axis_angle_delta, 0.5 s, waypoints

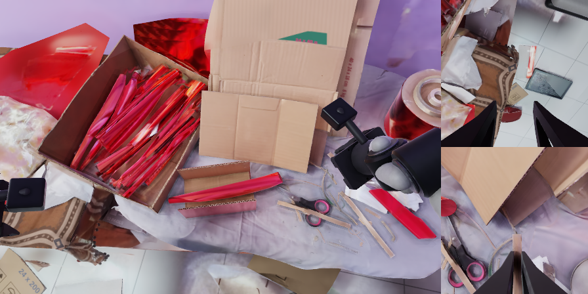R 511 -151 87, 32 25 -91, 62 -79 0, 7. L 336 396 202, 0 0 -100, -97 -24 0, 35. Camera 260 3 664, 42 13 -90, 8 -99 -10

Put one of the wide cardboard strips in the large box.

right position: -3.3 6.0 4.5; rotation: 0.17 -0.67 0.72 5.1; gripper: 0.0
left position: 0.0 0.0 0.0; rotation: 0.56 0.39 0.73 0.1; gripper: 3.6
